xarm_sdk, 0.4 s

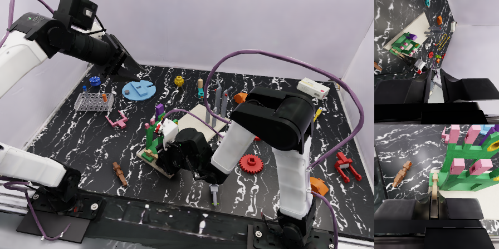R 187 87 28, 42 82 -39, 89 -46 0, 12. L 231 139 317, 61 -50 -62, 34 -54 77, 24. Camera -351 -97 716, 71 13 -69, 18 -98 0
right.set_servo_cartesian([186.8, 87.2, 27.6, -179.3, -67.2, 62.0])
right.set_gripper_position(110)
left.set_servo_cartesian([231.3, 139.1, 317.0, 128.9, -9.1, 43.5])
left.set_gripper_position(228)

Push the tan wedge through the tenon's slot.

right.set_servo_cartesian([189.4, 96.5, 32.0, -178.5, -68.2, 60.2])
right.set_gripper_position(0)
left.set_servo_cartesian([231.3, 139.1, 317.1, 129.0, -9.1, 43.5])
left.set_gripper_position(216)
